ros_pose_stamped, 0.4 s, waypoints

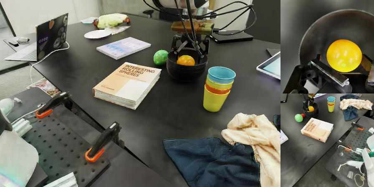R 698 -35 73, 1 -1 -100, -25 97 -1, 88. Camera 53 -320 401, 60 53 -59, 65 -76 -2
pose: {position: {x: 0.6982, y: -0.0347, z: 0.0729}, orientation: {x: -0.126, y: 0.992, z: -0.004, w: 0.004}}
gripper: {position: 0.0883}

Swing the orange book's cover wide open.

pose: {position: {x: 0.6406, y: -0.0249, z: 0.1392}, orientation: {x: -0.120, y: 0.990, z: 0.077, w: -0.010}}
gripper: {position: 0.0685}
